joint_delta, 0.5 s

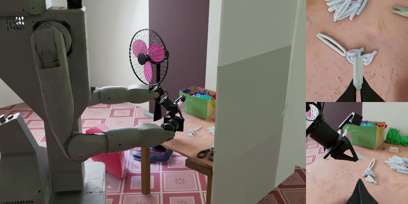R joints -7 -16 24 86 -13 0 44, 576 39 157, 40 91 -9, 91 -41 0, 0. L joints 4 16 -11 -94 16 52 2, 634 201 88, 66 -17 -73, -22 -97 2, 6. Torso joints -555. Base. Camera 230 -1640 879, 12 93 -34, 99 -13 0

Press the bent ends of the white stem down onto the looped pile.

R500501500500499499501500 L514413525532643518201494 B500500500
